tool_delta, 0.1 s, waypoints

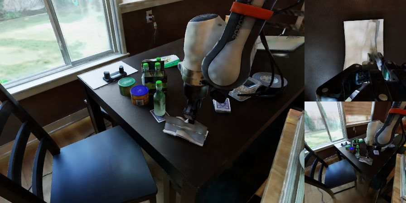R 124 464 495, 1 100 0, -51 0 -86, 9. Camera 551, -3 60 80, 100 4 0

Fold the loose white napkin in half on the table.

R500497500499500500491
